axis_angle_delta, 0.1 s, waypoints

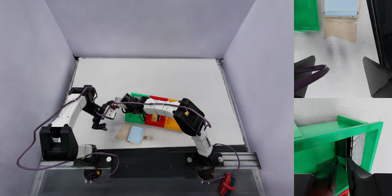R 322 66 64, 59 19 -79, 81 -16 57, 16. L 178 217 136, -15 -65 -74, -97 23 0, 90. Camera -169 17 957, 52 -1 -86, 0 -100 1

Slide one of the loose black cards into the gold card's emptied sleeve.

right position: 0.1 0.0 1.9; rotation: 0.89 -0.35 0.28 1.0
left position: 0.0 0.0 0.0; rotation: -0.19 -0.48 -0.85 0.3; gripper: 8.9
